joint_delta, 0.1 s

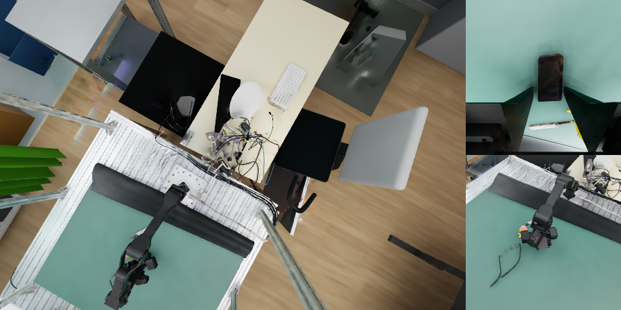R joints -151 144 122 -78 8 -39, 192 -399 14, -20 8 -98, -37 -93 0, 50. Camera 42 332 969, -4 3 -100, 58 81 0

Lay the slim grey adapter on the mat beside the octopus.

R503493545452499502501
